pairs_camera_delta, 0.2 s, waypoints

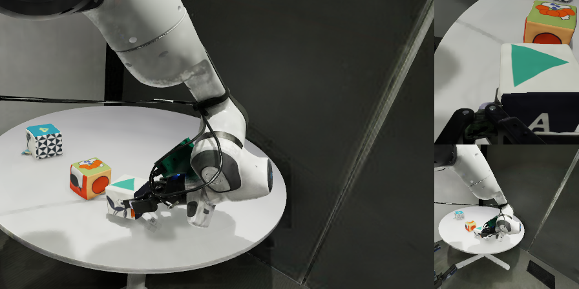R -201 126 723, -90 18 40, 33 -33 88, 69. Camera 534, 20 -88 -42

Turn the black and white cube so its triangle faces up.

position x=-7 y=+24 z=+16 rotation rx=+2.4 ry=+6.7 rz=+13.0 grip=-40
